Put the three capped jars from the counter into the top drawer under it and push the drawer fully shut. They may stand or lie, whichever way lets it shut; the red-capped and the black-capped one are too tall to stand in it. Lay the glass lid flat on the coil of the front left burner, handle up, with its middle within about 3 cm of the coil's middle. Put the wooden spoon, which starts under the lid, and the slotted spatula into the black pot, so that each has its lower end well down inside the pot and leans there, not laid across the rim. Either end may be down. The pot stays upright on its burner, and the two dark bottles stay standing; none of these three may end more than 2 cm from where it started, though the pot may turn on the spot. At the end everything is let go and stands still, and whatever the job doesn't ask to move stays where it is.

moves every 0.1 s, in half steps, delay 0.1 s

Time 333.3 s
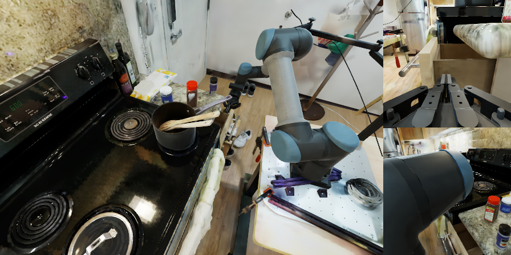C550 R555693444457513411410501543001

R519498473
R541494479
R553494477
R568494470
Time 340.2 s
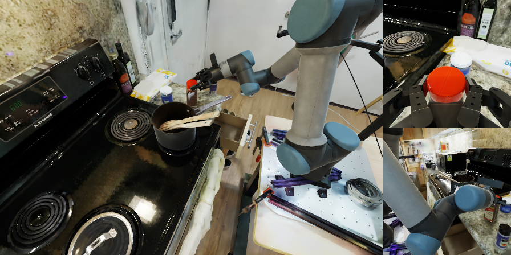C550 R500636435411546494494500600053

R544466482523460498490
R558474477530448496490
R573482474535438493490
R557484478530452496490
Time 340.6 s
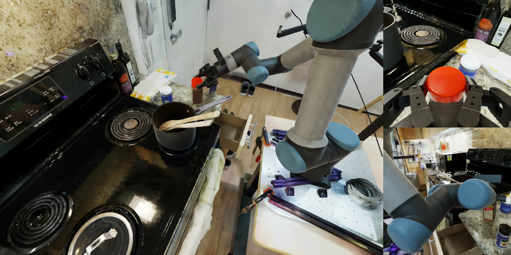C550 R508632432416550479470489595053

R565486476533444496490
R577494473537434495490
R598494466547416494490
R601502466548416492490
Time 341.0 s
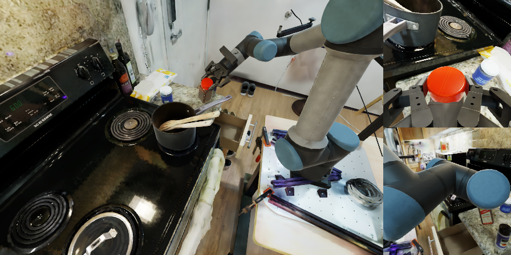C550 R521631427429559461437473572053

R599506468547418494490
R602510470544418494490
R602512473543416492490
R601518475541416494490
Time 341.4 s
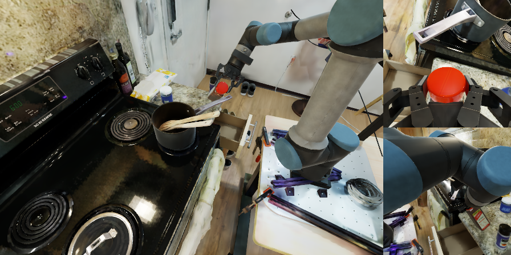C550 R539633421457575449410462521053

R599522476541414494490
R594532473538414493490
R588538473538414491490
R577550467540416489490
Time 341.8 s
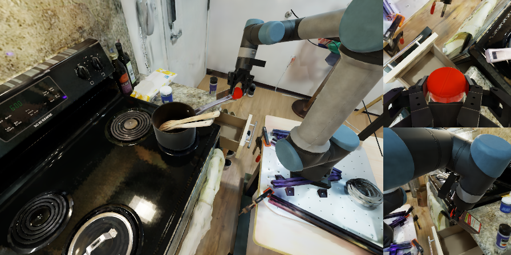C550 R557638416488588454413469463053

R567558466541416488490
R549564467538422488490
R533566471534430486490
R517568478524450490490
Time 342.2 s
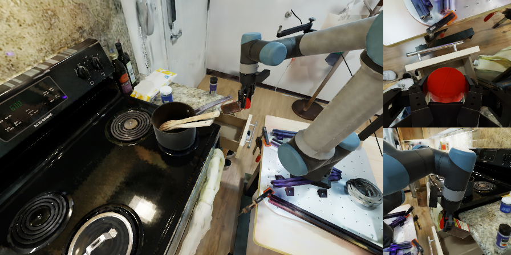C550 R569651410515597481446492416053

R507572482518464493490
R497584489510484502490
R492596489507492507490
R477598497508500520490
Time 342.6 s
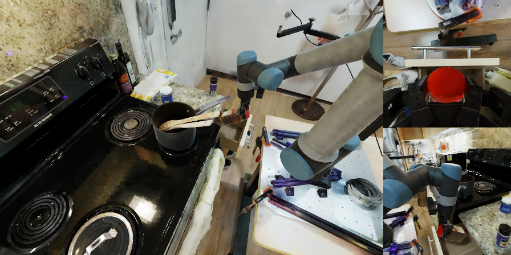C550 R569663407519598492460500409053

R465590504512498527490
R452582513515500536490
R449578516516500537490
R443574519518500544490
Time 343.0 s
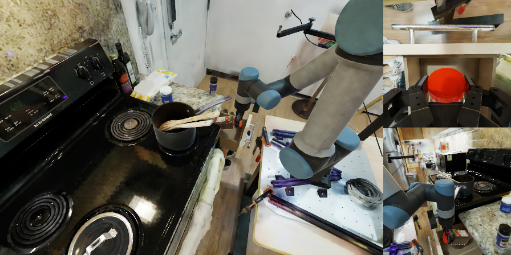C550 R563679408501600500460500408053

R439570520521500547490
R433560523519500546490
R432552524516500540490
R430542526512500530490
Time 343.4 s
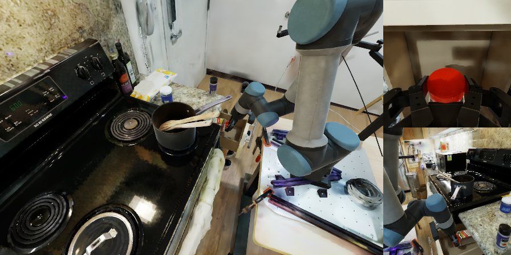C550 R551691413473596512460500408053

R432538527510500524490
R442530523505500514490
R454526519504500510490
R467520512
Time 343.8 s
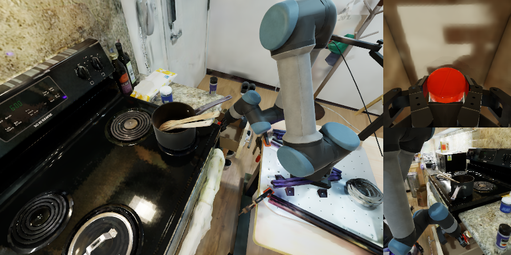C550 R540698417461590517460500408053

R473518512503500506490
R484510507
R491506503
hold
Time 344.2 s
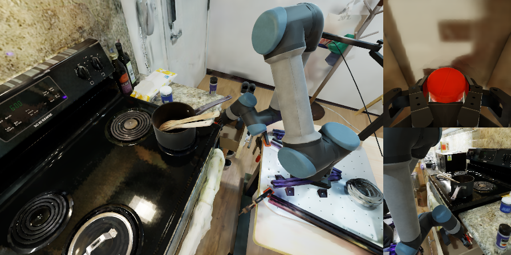C550 R536700419458589518460500408053

hold
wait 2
R500498500500500500514
R500498500500500500512
R500498500500500500512
